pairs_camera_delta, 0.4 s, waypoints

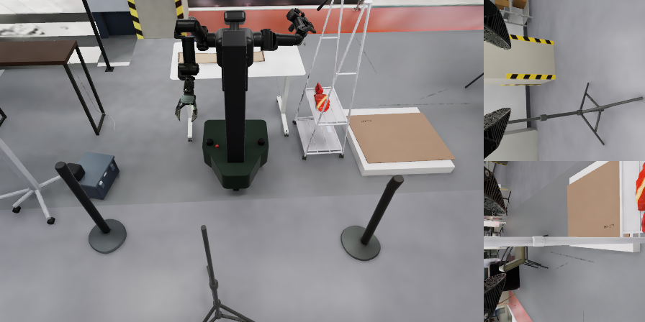R 631 -1119 2763, 80 33 50, -8 -77 63, 75. L -353 -244 2019, -8 99 -7, 99 8 -7, 75. Camera 1717, 1 -63 -77

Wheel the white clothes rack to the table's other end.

R: position x=+4 y=+0 z=-4 rotation rx=-0.3 ry=+0.7 rz=-0.2 | L: position x=+0 y=+0 z=+0 rotation rx=+0.1 ry=+0.0 rz=-0.1 grip=-1
